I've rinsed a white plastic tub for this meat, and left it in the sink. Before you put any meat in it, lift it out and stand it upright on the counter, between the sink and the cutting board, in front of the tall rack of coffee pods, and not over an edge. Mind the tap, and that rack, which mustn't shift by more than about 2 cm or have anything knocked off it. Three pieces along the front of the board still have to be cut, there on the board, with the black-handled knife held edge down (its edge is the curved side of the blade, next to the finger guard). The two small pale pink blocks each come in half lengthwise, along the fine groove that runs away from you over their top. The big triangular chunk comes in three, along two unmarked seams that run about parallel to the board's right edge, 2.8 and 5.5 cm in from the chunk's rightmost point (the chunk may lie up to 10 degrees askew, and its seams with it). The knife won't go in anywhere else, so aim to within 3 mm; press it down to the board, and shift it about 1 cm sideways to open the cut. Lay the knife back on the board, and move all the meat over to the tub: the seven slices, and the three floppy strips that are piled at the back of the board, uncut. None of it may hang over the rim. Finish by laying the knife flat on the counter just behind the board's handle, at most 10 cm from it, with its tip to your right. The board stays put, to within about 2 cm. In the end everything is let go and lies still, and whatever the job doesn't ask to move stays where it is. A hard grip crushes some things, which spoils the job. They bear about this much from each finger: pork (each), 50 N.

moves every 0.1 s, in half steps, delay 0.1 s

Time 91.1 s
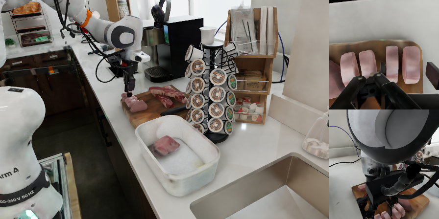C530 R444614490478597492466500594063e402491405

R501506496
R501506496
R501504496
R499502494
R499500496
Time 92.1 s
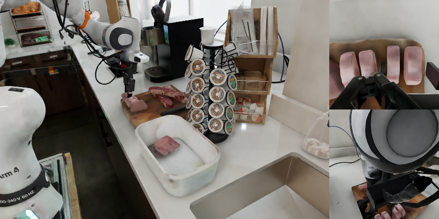C530 R444615489481598492465501594063e401491405

hold
hold
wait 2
R500514500
R502526500
R502526502
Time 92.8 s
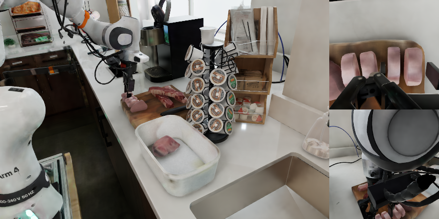C530 R444615489480598492465501594063e401490405

R503522504
R501518508
R502514510
R500514510502500502460
R502514510502500502460
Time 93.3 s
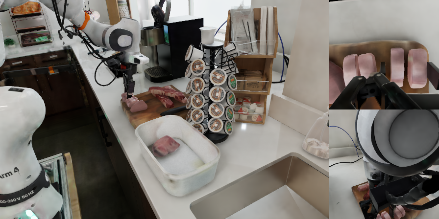C530 R444617488481598492465501594059e401491405

R500512510502500502460
R500510510502500502460
R501506508502498502460
R501504508500498502465
R501506506500498502466
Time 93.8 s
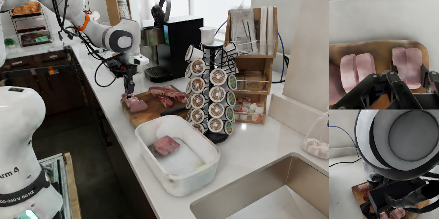C530 R444618488481598492466501594033e401491405

R501506506500498502467
R501506506500498502467
R501506506
R501506506
R501506506
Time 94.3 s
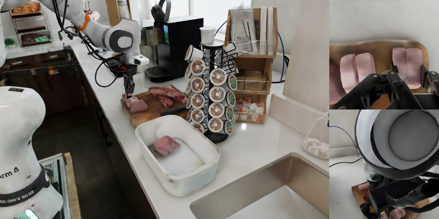C530 R444617489480598493465500594033e402490405

R501506506
R501474506
R501444506
R505402495
R509366478
R515358457
R517362443
R508402448
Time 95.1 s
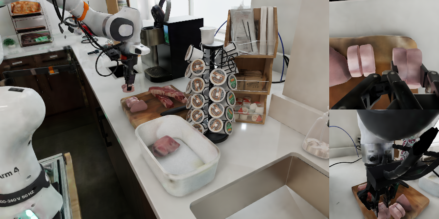C530 R447602489480598494463498593033e402487400

R499440456496504499490
R492472465494504499490
R491488467494504499490
R491490471494504499490
R494486473493504497490
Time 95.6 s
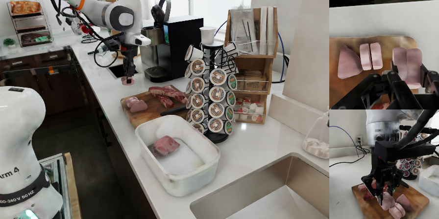C530 R447596486479598494464498593033e403483395

R494484477
R495482483
R496486490
R499492494
hold
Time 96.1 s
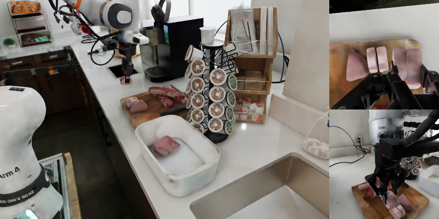C530 R446594483480598492465500594033e402482393

R502504502
R503506504
R503506504
R503504506
R503504506
R503504506
R503504506
R503504506
R503502506
R503502506
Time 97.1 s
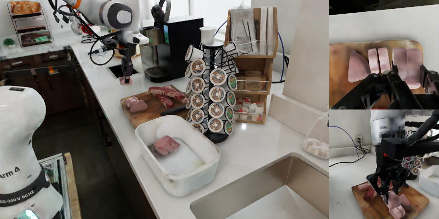C530 R446594483480598492465501594032e402482392

R503500508
R503498506
R503498506
hold
hold
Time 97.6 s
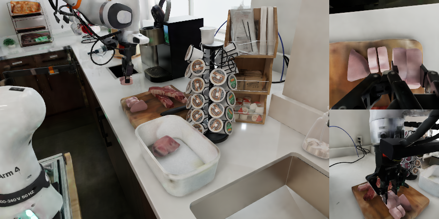C530 R447594484480598492465501594032e403482392

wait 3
R509500478
R519500456
R529500430502498500490
R536500407
R534496393504494499490
R518490410506494501490
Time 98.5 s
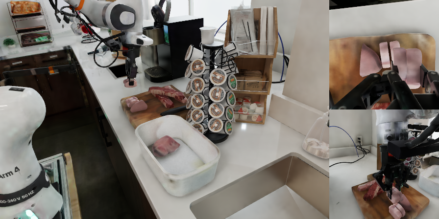C530 R454595475483598491465503594032e404481389

R512488411507494503490
R512490409507494503490
R516492400506492501490
R513494415506494501490
R512494413506494501490
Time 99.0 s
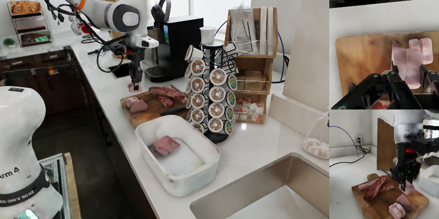C530 R459595462484598491464503593032e406477380

R514494409506494501490
R519496402506492501490
R511496417507494503490
R511494415509494503490
R512494413508494501490
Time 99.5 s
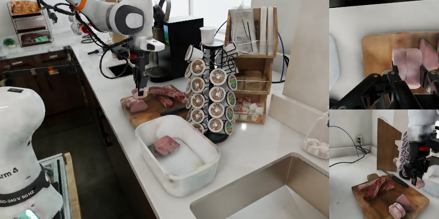C530 R466594446485598491463503593032e408474368

R517496406508492501490
R510496421509492503490
R509496420509492503490
R513496417508492501490
R518498408508492501490
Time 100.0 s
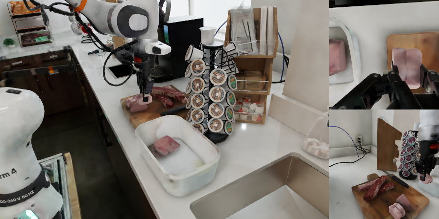C530 R472594432486599491461503592032e409473358

R510498423508494501490e493498428
R510498423508494501490e488500427
R512498421508494501490
R517498414506492499490
R511498429508492499490
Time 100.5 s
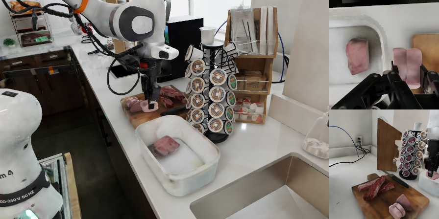C530 R478594419487599492460503592032e409473350

R511498427508492499490
R512500423508492499490
R517500414508492499490
R511502429508494501490
R513500427508494501490
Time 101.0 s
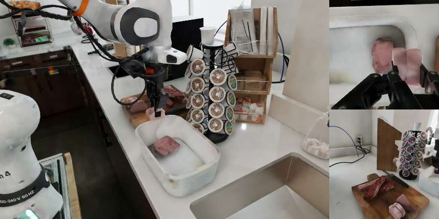C530 R485594403489599492458503591032e407473342

R514500425508492501490
R519502418508492499490
R511502431508492499490
R511502431508492499490
R513502429508492499490
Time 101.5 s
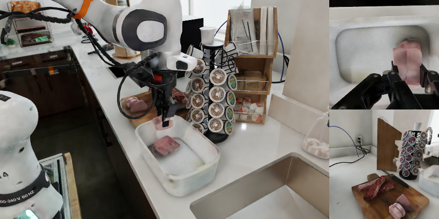C530 R490594389489599492457503590032e406474336

R520502420508492499490
R514502435508492499490e481506469
R516510435508492499490e484504476
R518518432508492497490
R522528425506492497490
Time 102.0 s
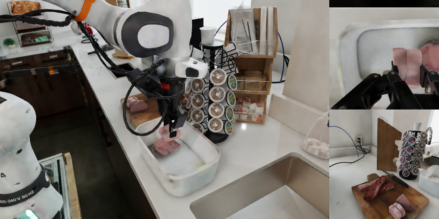C530 R496594375491599494456501590032e405474333

R515526441504492499490
R507550458504492499490
R502574477502494500490
R498596486502494500490
R495586495
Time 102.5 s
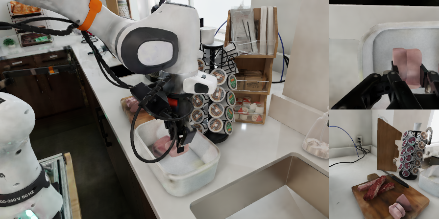C530 R499602366492600496454500589032e407474335

R494582499
R496574503
R496568503
R496562501
R497554496
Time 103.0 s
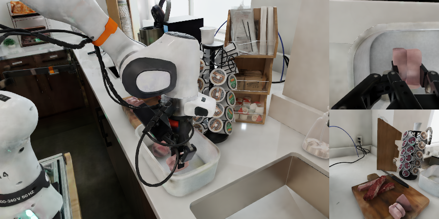C530 R499614367492600496454499589032e413474348

R497544496
R497538494
R497532494
R495528497
R496526499
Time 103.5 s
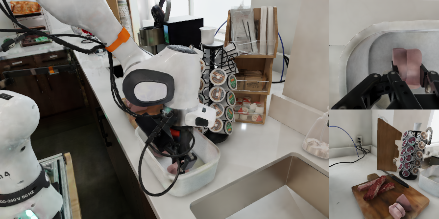C530 R499620366491600495454500589032e417475361

R496526501
R496522499
R495516497
R497510496
R498504498504498499514
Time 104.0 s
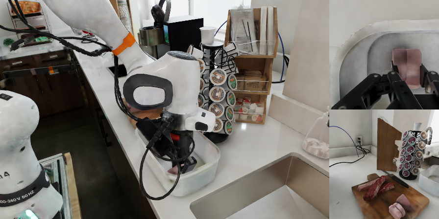C530 R499623366491599494453501588032e419476367

R498502500504498499511
R498502500504498499511
R496502503504500499506
R496502503
R494502503
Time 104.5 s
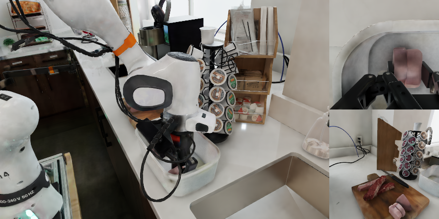C530 R499624366492600495453501588043e419476368

R494502503
R494500503
R496500503
hold
hold
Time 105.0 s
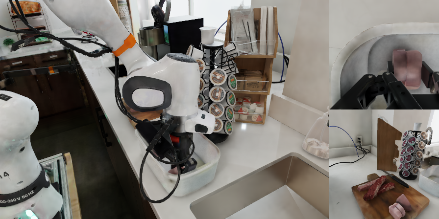C530 R498624366492600495453500588043e419476367

hold
hold
hold
hold
hold
hold
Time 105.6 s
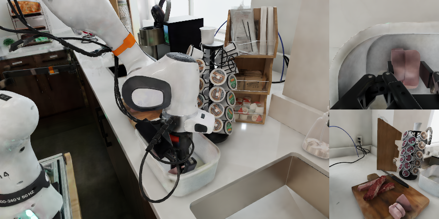C530 R498624366492600496453500588043e418476363

R500466498
R500434498
R498390502502500500500
R494356513510504500500
R482348541514506498500
R473350559514506496500
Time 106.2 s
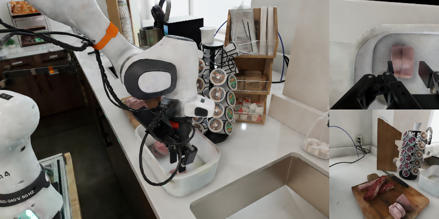C530 R498609367492599493450502587043e412474344

R461394575508506497500
R454440580
R450482579494504501500
R458506553490504502500
R456514556490504502505
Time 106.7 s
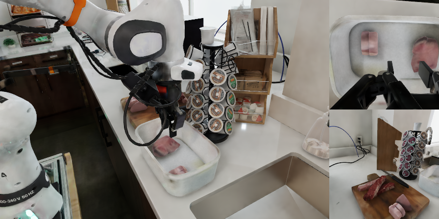C530 R492594383495600501450497587043e402476326

R459512561490504502505
R457512574492504501500e510490537
R465510562494504501500
R464514567494504501500
R464516569494506501500
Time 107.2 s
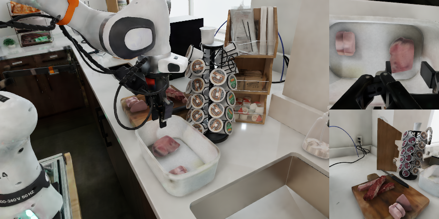C530 R485594395496600500449498586048e403475328

R460518577494506501500
R466518564492506501500
R466520566492506501500
R465520570492506501500
R462520579494506501500
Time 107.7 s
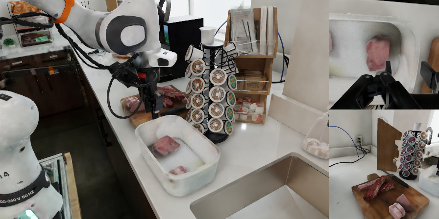C530 R480594407497600501450497586048e404474332

R470518564492504501500
R470518566492504501506
R471518570492506501506
R467516582492506501500
R474516567492506499500
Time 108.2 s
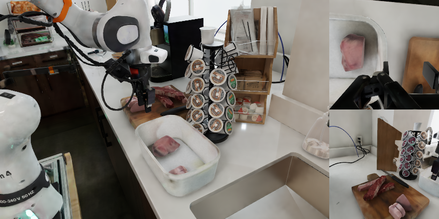C530 R472595422496600503449496586054e406473338

R475516571490504500500
R473518573490504500500
R469518584492506499500
R475518569492506499500
R473520571489506498500
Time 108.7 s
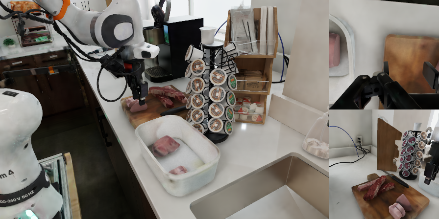C530 R465595435497600503449496586054e407472346

R472520575489504498500
R467520586491504497500
R475520573492504499500
R473522573490506500506
R472522577489506498506
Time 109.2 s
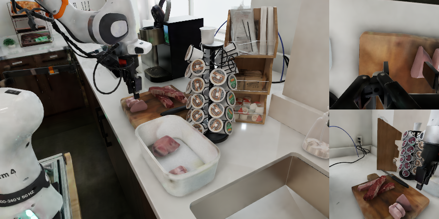C530 R459595448497600503449496586056e407472355

R467522586491506497500
R471522573491504497500
R470528576491504497500
R471530573491504497500
R471532573491506497500
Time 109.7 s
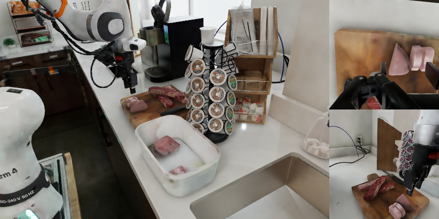C530 R453595461498600504449496586061e406473365

R473532569491506497500
R478532554490504500500
R484540539490504500500
R490544528492504499500
R491546520492504499500
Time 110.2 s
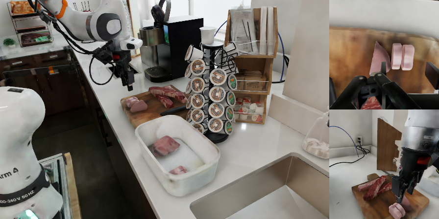C530 R450597470499600503449496586061e404474372

R491546518492504499500
R488544516492504499500
R488542516492502499500
R488542516492502499500
R488542516492502499500
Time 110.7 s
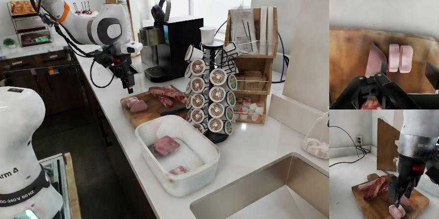C530 R449601472499600503450497587061e404475377

R490536514494502499500
R492530511494502499500
R491526508494502499500
R491524508492502501500
R491524506492502501500
